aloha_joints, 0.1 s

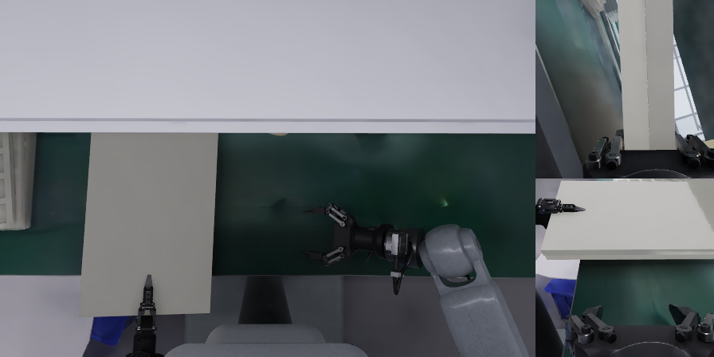R joints 85 -48 -147 119 4 -6 -67, 223 -85 112, 6 82 -57, 100 -6 1, 85. L joints 125 -69 -23 -89 -100 -23 63, 118 261 83, 100 -4 -3, 2 -28 96, 39. Camera 293 6 1058, 5 -1 -100, 0 -100 1
[2.176, -1.207, -0.395, -1.553, -1.737, -0.398, 1.105, 0.43, 1.484, -0.836, -2.563, 2.076, 0.070, -0.098, -1.162, 0.95]

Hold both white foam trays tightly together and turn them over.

[2.250, -1.161, -0.446, -1.710, -1.637, -0.538, 0.949, 0.00, 1.484, -0.836, -2.563, 2.076, 0.070, -0.098, -1.162, 0.95]
